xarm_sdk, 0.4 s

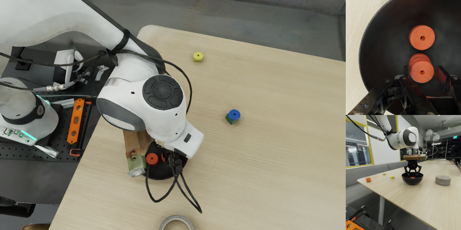R 502 -118 43, 0 0 -100, -30 95 0, 42. Camera 536 -342 731, -4 46 -89, 100 9 0
arm.set_servo_cartesian([501.7, -117.7, 42.6, -180.0, 0.0, -162.4])
arm.set_gripper_position(421)

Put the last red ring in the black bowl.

arm.set_servo_cartesian([501.7, -117.8, 64.9, -180.0, 0.1, -162.3])
arm.set_gripper_position(848)
